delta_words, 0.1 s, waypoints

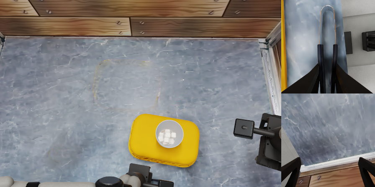R 318 606 63, -1 100 0, 30 0 95, 87. L -2 756 -46, 33 94 -4, -16 1 -99, 22. Camera 777, -3 94 33, 100 3 0

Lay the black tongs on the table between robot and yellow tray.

R left 1 tipaway 0 open 1 L right 4 up 1 away 5 tipaway 1 tipright 1 open 39
